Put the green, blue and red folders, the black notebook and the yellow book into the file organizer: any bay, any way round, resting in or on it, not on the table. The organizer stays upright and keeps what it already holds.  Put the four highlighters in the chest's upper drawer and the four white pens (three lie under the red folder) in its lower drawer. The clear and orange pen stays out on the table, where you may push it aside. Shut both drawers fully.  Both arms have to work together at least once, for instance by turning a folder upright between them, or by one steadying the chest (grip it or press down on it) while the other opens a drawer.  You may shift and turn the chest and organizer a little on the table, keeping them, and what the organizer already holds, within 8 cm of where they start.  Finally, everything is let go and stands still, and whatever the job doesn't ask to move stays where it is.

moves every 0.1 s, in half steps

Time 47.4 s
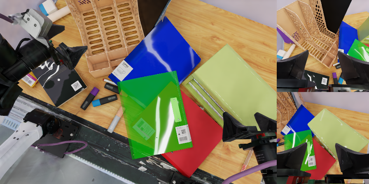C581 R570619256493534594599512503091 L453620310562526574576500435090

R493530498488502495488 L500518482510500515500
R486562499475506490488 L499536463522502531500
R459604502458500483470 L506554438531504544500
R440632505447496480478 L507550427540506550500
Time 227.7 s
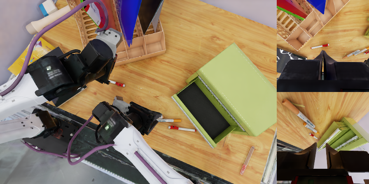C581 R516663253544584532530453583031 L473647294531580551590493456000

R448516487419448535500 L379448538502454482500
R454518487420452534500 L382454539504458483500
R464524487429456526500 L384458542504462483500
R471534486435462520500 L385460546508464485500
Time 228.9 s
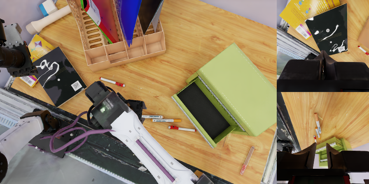C581 R503659255519598506511492599033 L404656293492596525595500532000

R505538493479492503500 L396446603537488515500
R505536493481492503500 L392444607539488516500
R502528493484492503500 L417440606542494517500
R500516492490492504500 L440438604544502517500
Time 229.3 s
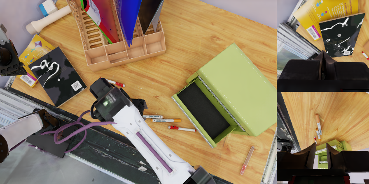C581 R504663256519598500509499600033 L394658293490598518591502542000

R499510493494494502500 L460436603549508518500
R499506496 L466434603549508518500
L467436602549508518500
L467436602549508518500
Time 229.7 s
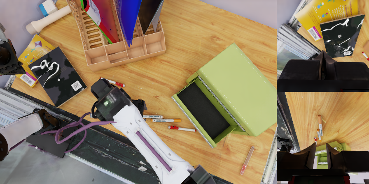C581 R504664255518598497506501600033 L393656294489597520591502541000

L468440596547506517500
L473450583540504515500
L478464565532504512500
L484476549525502510500
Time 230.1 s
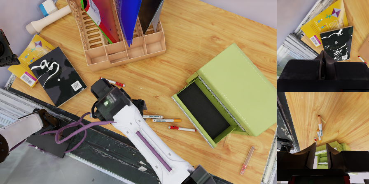C581 R504664255518598498506501600033 L390651302485594532592501540000

L488486538519502507500
L491492526512500505500
L495496518508500503500
L498502510
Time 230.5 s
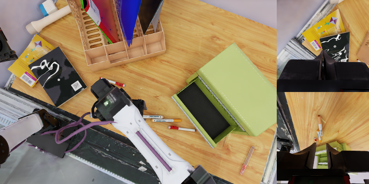C581 R504664255518598498506501600033 L389649306483591539592501539000

L500502503
L500504497
L500506494
L500506494
L500506494
L500506494
L500506494
L500506494
L500506494
L500506494
R506518527516490512500 L500504494
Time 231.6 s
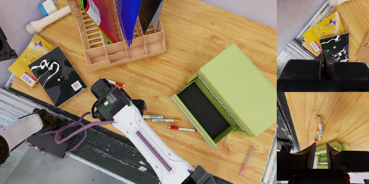C581 R504665255518598498507501600033 L389649306483590540592501539000

R508538554533478525500 L500504494
R557558549536470522500 L502504496
R592552549537466518500 L502506496
R612538518521478505500 L502504496
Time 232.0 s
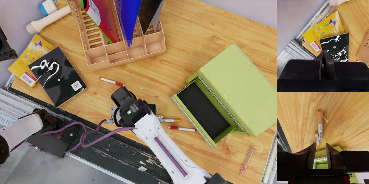C581 R517676253514599504498496600033 L389649306483590540592501539000

R614530490502492493500 L502504496
R576526483493502493500 L502504496
R552528478489510494500 L502504496
R526528493496506498500
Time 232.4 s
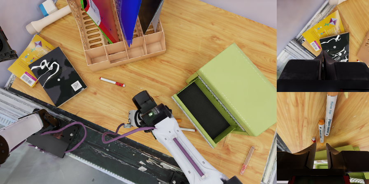C581 R531680249518598499501501600033 L389650306483590539592501539000

R510532505
R502536506
R503538503500500500500
R503530500
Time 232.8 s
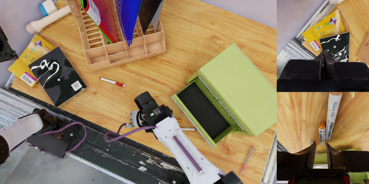C581 R532684248518598499502501600033 L389650306483591539592501539000

R503518503
R501510504
R501508504
R503508503
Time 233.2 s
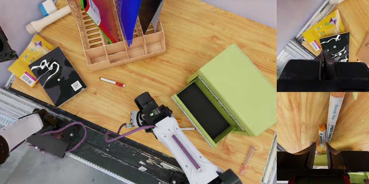C581 R532685249518598499502500600033 L389650306483591539592501539000

R503508503
R503508503
R503508500
R501508501
R501508501
R501506501
R501506501
R500506500
R500506500
R500506500499500501467
R500506500499500501467
R500506497496500501478
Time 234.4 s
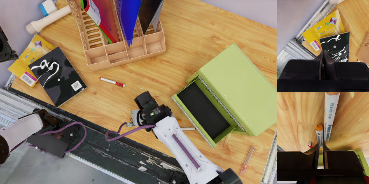C581 R532685250519598501502499600011 L389650306483591539592501539000

R500506494496498501489
R500506494496498501489
R500506494496498501489
R500506494
R500506494
R500506494
R500506494
R500506494
R500506494
R500506494
R500506494
R500506494
R500506494
R500506494
R500506494
R500506494
R485496486493500498490
R472486477489502497490
R470456478492508497490
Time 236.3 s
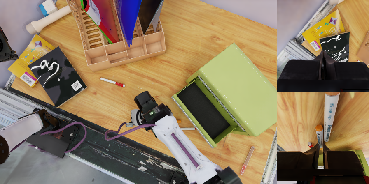C581 R532685249520598499503501600012 L389650306483591539592501539000

R470424484497512500490
R483424472504532496490
R498430464511550488490
R522390459509560474490
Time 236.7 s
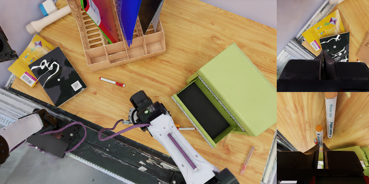C581 R530681245523597493517503598012 L389650306483591539592501539000

R538344461506560462490
R546328507513562467490
R557340537518564476490
R581390573520566490490
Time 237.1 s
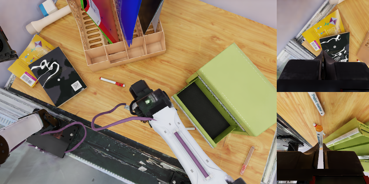C581 R533663249528596492546494589012 L389650306483591539592501539000

R595434600521568500490
R598478616522562507490
R591500626525558510490
R558526598525538510490
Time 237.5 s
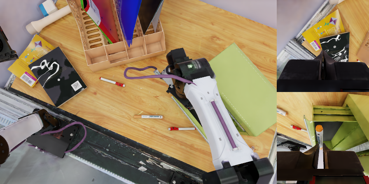C581 R551662267523597490574489566012 L389650306483591539592501539000

R527546575525522507490
R501558537517508504490
R486566515510500502490
R487562501503500500490
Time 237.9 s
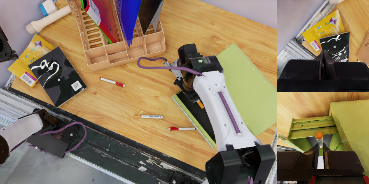C581 R555670272522597495579486560012 L389650306483591539592501539000

R488558495500500500490
R486540494
R486524496499500501490
R485518498500500503514
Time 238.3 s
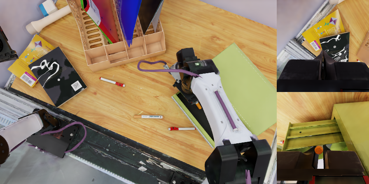C581 R556674271523597493578485560012 L389650306483591539592501539000

R483520499500500503507
R483520499500500503505
R486508502
R486506502
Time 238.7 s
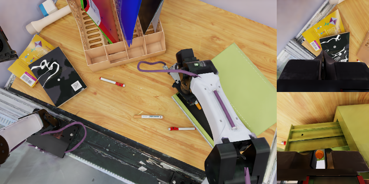C581 R555676270521597492579487560018 L389650306483591539592501539000

R487506504
R489506502
R489506502
R489506502
R489506502
R489506502
R489506502
R489506502
R489506502
R489506502
R486508518517496507500
R481508533533492513500
R483504529543492515500
R486498526546490518500
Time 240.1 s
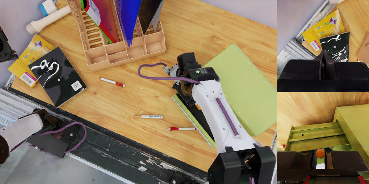C581 R555678270519598502579483559017 L389650306483591539592501539000

R488494513536490516500
R494486505528492513500
R494480511519494507492
R492480509514494506492
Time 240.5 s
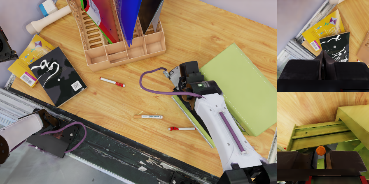C581 R554679269515598512578481559013 L389650306483591539592501539000

R494480511510496505494
R497480511508496503500
R497480511508496503500
R497480511508496503500
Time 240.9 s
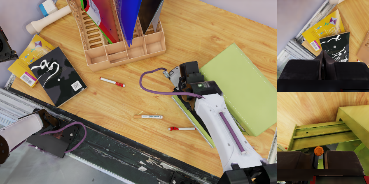C581 R554679269514598512578481559011 L389650306483591539592501539000

R497480511508496503489
R497480511508496503489
R497482511507498502490
R501484504504500499490
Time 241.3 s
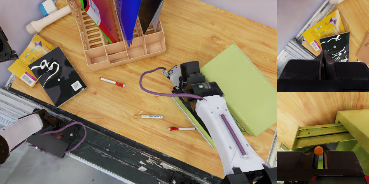C581 R553678271511598516578481560011 L389650306483591539592501539000

R503488500501500499490
R513492488
R521492479500498497490
R530492465
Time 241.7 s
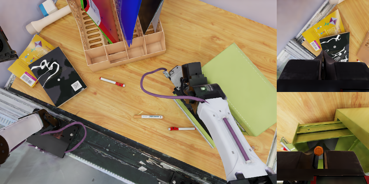C581 R554676269511598517577481561011 L389650306483591539592501539000

R535494461
R533496465
R529498469
R518502481499502499490
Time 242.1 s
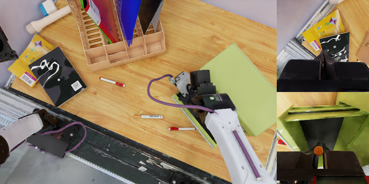C581 R559675263512598518577480561011 L389650306483591539592501539000

R510504491
R503506497497502500514
R503508497497502500510
R503508497497502500509
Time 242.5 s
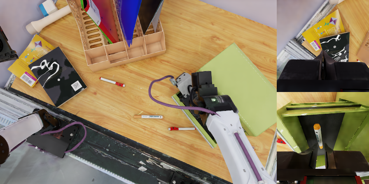C581 R559674263512598518577480560021 L389650306483591539592501539000

R503508497
R503508497
R503508497
R502508496
R500508497
R500508497
R500508497
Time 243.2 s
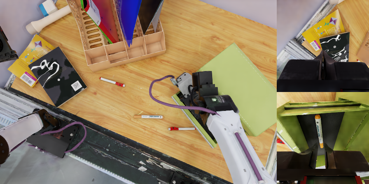C581 R559674263512598518577480560021 L389650306483591539592501539000

R500506497
R500504497
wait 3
R499476484492498500500
R500452470486498499500
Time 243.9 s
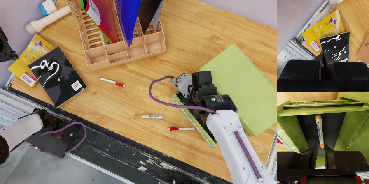C581 R559675262512598515577481561021 L389650306483591539592501539000

R483412472486486505500
R464376487494476511500
R425388500502454520500
R395414497504436529500
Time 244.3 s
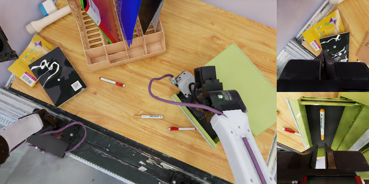C581 R555664261507599513572486568021 L389650306483591539592501539000

R369454483500426533506
R361476476495422534506
R360484478499426535509
R358488476504430537505
